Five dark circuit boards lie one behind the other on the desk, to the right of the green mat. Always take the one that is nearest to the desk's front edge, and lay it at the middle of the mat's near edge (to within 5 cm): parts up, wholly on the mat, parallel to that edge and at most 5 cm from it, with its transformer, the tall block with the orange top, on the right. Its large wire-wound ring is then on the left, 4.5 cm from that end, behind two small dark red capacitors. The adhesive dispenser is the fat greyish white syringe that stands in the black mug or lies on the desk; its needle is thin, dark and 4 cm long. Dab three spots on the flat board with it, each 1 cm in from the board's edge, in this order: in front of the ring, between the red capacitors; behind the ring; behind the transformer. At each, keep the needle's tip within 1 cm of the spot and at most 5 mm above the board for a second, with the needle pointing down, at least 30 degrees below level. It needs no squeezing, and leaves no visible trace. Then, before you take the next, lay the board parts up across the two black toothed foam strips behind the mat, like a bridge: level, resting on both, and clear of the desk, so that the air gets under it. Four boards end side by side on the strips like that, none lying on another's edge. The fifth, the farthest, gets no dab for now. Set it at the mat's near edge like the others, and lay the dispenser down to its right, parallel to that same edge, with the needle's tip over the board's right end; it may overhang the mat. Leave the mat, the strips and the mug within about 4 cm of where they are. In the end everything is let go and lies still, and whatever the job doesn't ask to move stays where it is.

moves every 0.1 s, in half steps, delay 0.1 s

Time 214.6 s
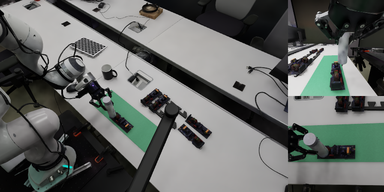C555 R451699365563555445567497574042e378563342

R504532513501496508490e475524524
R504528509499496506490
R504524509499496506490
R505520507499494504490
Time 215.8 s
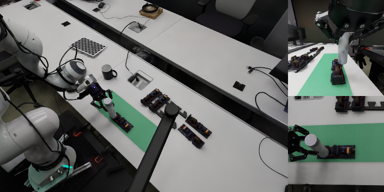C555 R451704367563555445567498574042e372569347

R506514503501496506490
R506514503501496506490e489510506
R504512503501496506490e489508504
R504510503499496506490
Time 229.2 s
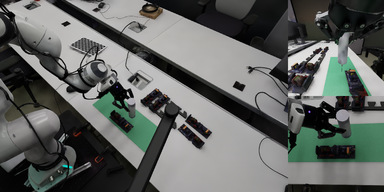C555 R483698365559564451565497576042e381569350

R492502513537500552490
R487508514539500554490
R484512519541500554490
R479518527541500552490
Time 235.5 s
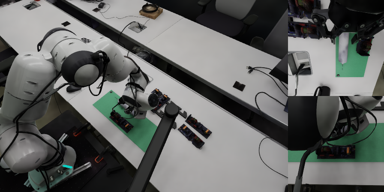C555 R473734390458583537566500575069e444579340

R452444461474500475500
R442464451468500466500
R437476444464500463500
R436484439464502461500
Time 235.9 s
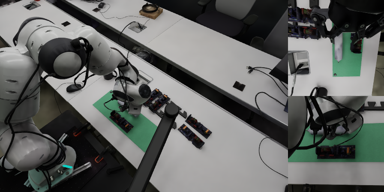C555 R469726386467590528566500575071e434570339

R442486441466502461500
R458486452475500469500
R469486458478500474500
R480486464484500477500
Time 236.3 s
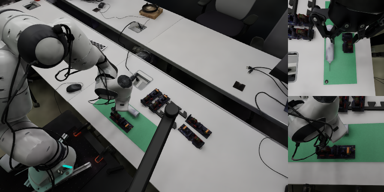C555 R460726380483598513566502575071e422564340

R486486467486502479500
R485488473487500481500
R489488482491500484500
R490488486492500486500
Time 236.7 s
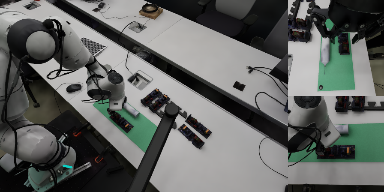C555 R457725376491599506567502574071e417563341

R492488486492500486500
R492488486493500484500
R490488486493498484500
R492490490496498487500
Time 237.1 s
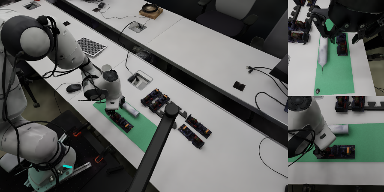C555 R455725374496600501567502574071e413562341

R495490495498498491500
R500490498499498494500
R504490499
R504490501
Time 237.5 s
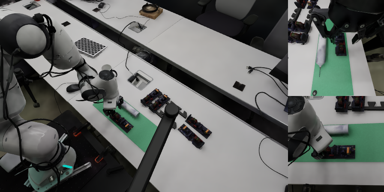C555 R454725372498600499567502574071e410562342

R502492502
R502492502
R500494502
hold
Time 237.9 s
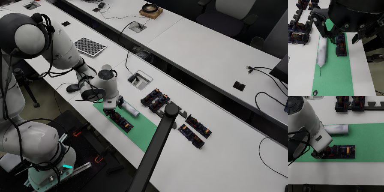C555 R454724373500600499567501574071e410561342

hold
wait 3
R502520500
R502536500
R500540500
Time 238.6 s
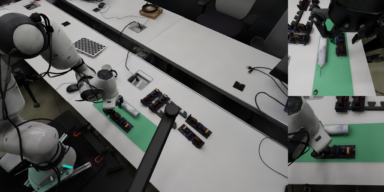C555 R454723373500600499567500575071e410561341

R503550496
R506552499
R508552503
R509544506
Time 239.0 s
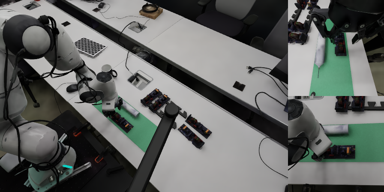C555 R453727372501600499567500574071e412563343

R509542508
R508540510
R506540509
R506538509
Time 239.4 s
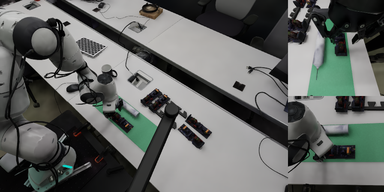C555 R454730371501600499567500574071e414565346

R507538507
R507536507
R505532507
R504528509
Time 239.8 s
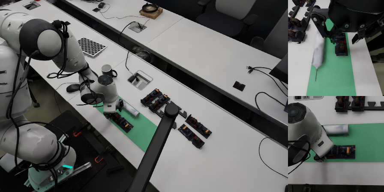C555 R454732371501600499567500574071e416567347

R502526509
R502524509
R503522507502498502460
R505520505502498502460
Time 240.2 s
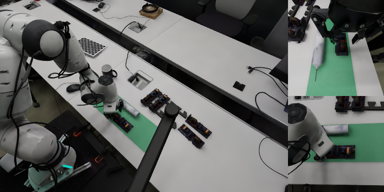C555 R454733372501600499567500574069e417568348

R506516503500500500460
R504510503500500500460
R500504502500500500460
R496498501500500500463
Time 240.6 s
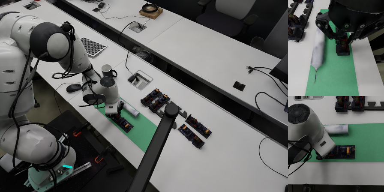C555 R455736372500600499567500574033e419570349

R498494502500500500473
R498494500500500500478
R498494500500500500477
R498494500500500500478
R498494500
R498494500
R498494500
R498494500
R498494500
R498494500
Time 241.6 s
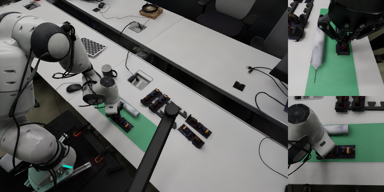C555 R455736372500600499567500575023e419571350

R498494500
R498494498
R498496498
R497498495
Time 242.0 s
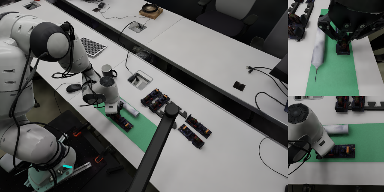C555 R455736373501600499566500575023e418570350

R497498495
R496500497
hold
hold
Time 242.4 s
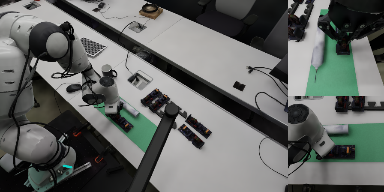C555 R455735372501600499567500574023e418570349

R498472500500492500490
R498446500500484500490
R504414501502474500490
R508392503502468502490
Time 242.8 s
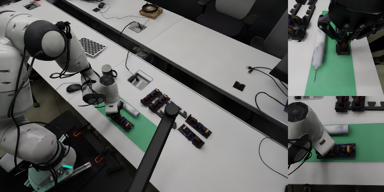C555 R456732372501600498563501578023e416568347

R528398505504460503490
R548412505504456503490
R570444505504454503490
R589470502502450500490
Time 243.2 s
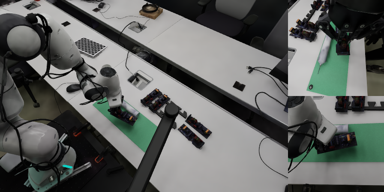C555 R460719373501600499547500588023e411559338

R584488505500458500490
R596500511500456500490
R605504515500454500490
R597510516498460500490
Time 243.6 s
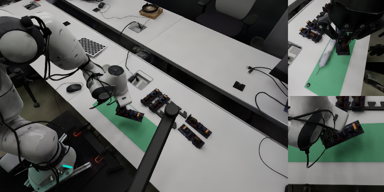C555 R470715372500600500528500596023e414558334

R603514517498458500490
R604518519498456500490
R596520522498458500490
R602522521498456500490
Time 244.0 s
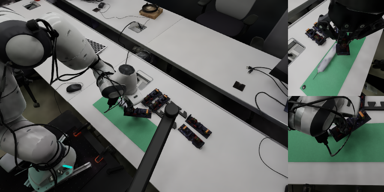C555 R482713372500600501510499600023e419559334

R608522522498454500490
R598522520498458500490
R604522521498456500490
R606524519498454500490
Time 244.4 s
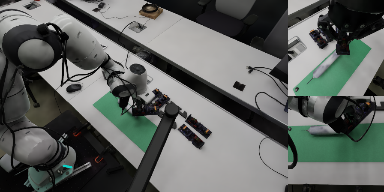C555 R494713373501600501490500600023e425562336

R594524521498460500490
R598526520500458502490
R604526521500456502490
R596526522500458502490
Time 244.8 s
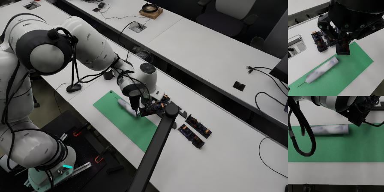C555 R505712374501600500472500596023e430566337

R602526521500456502490
R606528521500454502490
R591530523500460502490
R597534524500458500490
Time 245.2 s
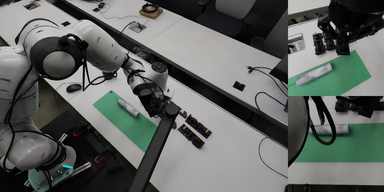C555 R517712374501600500454500589023e437570337

R601538525500454502490
R583538523500462502490
R571552525500468502490
R558568529502472502490
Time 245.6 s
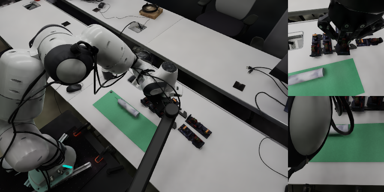C555 R528712375501600500439501580023e443575337

R537584533502478502490
R522592535502484502490
R515586531502488502490
R513578529502492500490
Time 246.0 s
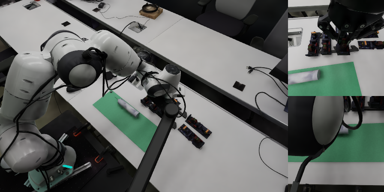C555 R531719377500600499433501575023e447580339

R515570527504492499490
R518562526505494497490
R518552524505494497490
R519550520505496497490
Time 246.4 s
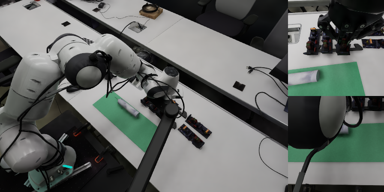C555 R530725379499600498432501574023e449584341

R521550518505496497490
R521550518505496497490
R519550518507496497490
R519550518507496497490
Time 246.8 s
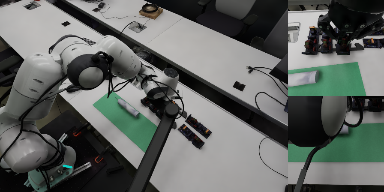C555 R530727379499600497432501573023e449586342

R519550518507496497490
R519546518507496497490
R519540518506496499490
R519536520506496499490
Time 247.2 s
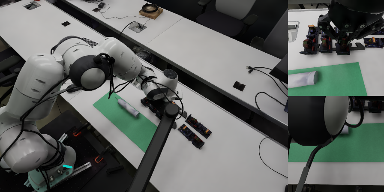C555 R530729379500600498432501573023e450587342

R517534517506496499490
R517534517506496499490
R515534517506496499490
R514532515
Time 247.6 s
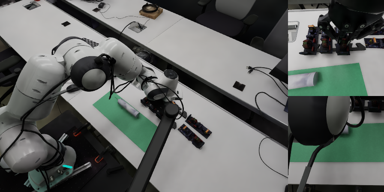C555 R531730380500600498432501573023e451588342

R510526510
R507514507
R503504505
R501496504
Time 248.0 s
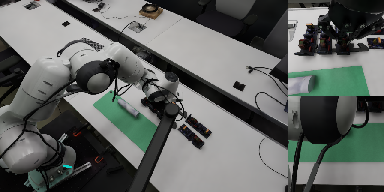C555 R532734381500600500431500572023e453592342

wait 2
R496498499
R496498497
R496498497
R496498497
R496498497
R496498497
R496498497
R496498497
R496498497
R496498497
R496498497
R496498497
R496498497
R496498499
R496498499500500500533
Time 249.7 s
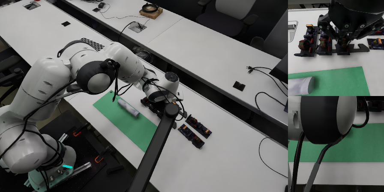C555 R533734381500600501431500572023e453592342

R496498499500500500533
R496498499500500500533
R496498499500500500523
R498498500500500500514
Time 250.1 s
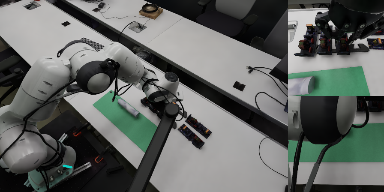C555 R533734381500600501431500572046e453592342

R498498500500500500505
hold
hold
hold
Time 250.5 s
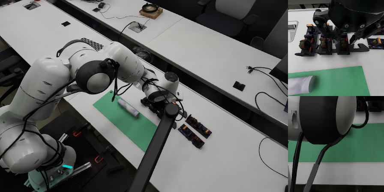C555 R532733381500600501431500572056e453591342

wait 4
R502476500
R502452500
R507432493496494501515
R509420483491488502515
R516432466483476503511
R525450454479466502500
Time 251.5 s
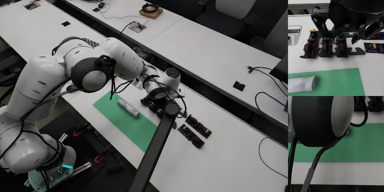C555 R534725382501600501429500570070e451587341

R534474445475458504500
R541492440473454503500
R551500442471452503500
R559504444471450503500
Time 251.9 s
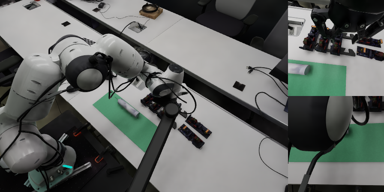C555 R538720375502600493416506554070e450585340

R565508447469450502500
R567512445469450502500
R571514446469450502500
R573514444469450502500
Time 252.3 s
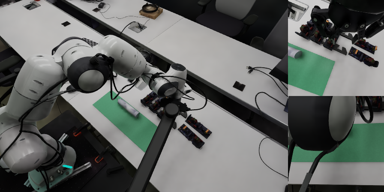C555 R544719368505598482405510530070e452586340

R573512444469450501500
R573512444469450501500
R571510444469452501500
R573510446469452501500
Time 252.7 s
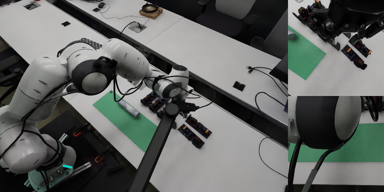C555 R551719361511596473401512503070e454590340

R573510446469452501500
R575510447470450499500
R576510449472450499500
R578510449472450497500
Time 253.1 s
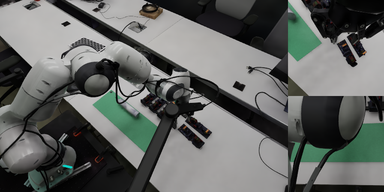C555 R558719353518592464403510478070e455592340

R578512451474450497500
R573512454476452498500
R563512465480464498500
R556514472482468497500
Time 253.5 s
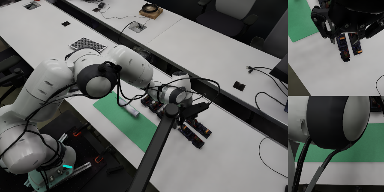C555 R565719346526588460411506455070e457594339

R553514477484472497500
R551514479485474495500
R546516480487478496500
R541514485491484496500
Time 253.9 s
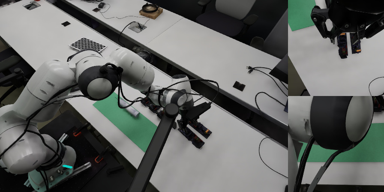C555 R569719343531585458418503443070e458595339

R537518486491488496500
R537520488491488496500
R539522487491486496500
R539524489492486497500
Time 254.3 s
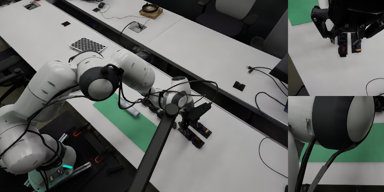C555 R570720341533584458421501439070e459596339

R536520490493490495500
R534516492495494495500
R531512496495496495500
R529510497495496495500
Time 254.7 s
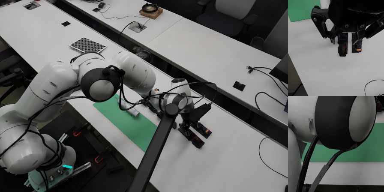C555 R571722340535584458423500436070e459598339

R529510497495496495500
R527510497495496495500
R525510496
R519508497
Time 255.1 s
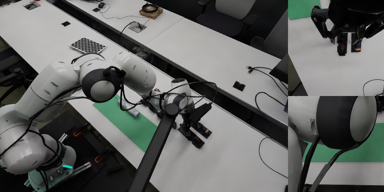C555 R573722340536583457424500435070e460599339

R512504500
R506500501
hold
R498496502
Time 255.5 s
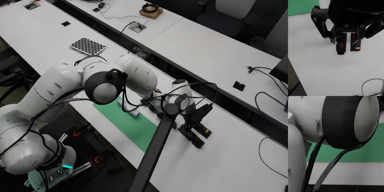C555 R575723340538582457425500434070e461601339

R496496499
R494498499
R494498499
R494498499
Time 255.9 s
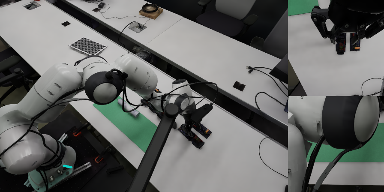C555 R576723340538582457424501435070e461601339

R494498499
R494498499
R494498499
R494498499
R494498499
R494498499
R494498499
R494498499
R494496499
R496496501
R496496501
R498496502
hold
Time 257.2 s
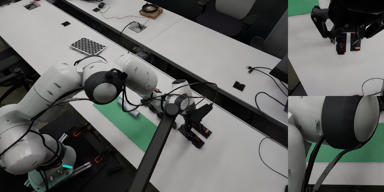C555 R575723340538582457424500435070e461601338

hold
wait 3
R510520490
R520538479
R527552472
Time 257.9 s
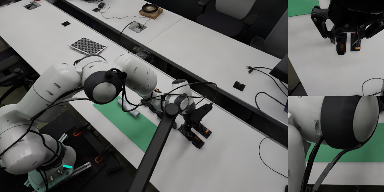C555 R575723340537582457424500435070e461601338

R536562468
R543562475
R548560484
R544550494
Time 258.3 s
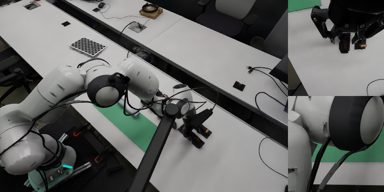C555 R575728334536582455423499436070e463604337

R541542499504494499500
R536532505504494499500
R531524508504494499500
R529520507502494498500
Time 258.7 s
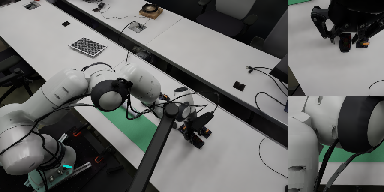C555 R577732333536582455423499437070e465608336

R527520509
R525520507502494498460
R523520506502494500460
R521518506502496500460
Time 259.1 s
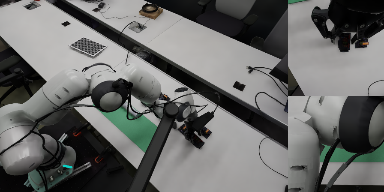C555 R578732333536582455423499436061e465609336

R519512506502498498460
R513506504502498498460
R507500505502500498464
R499498504502500500473
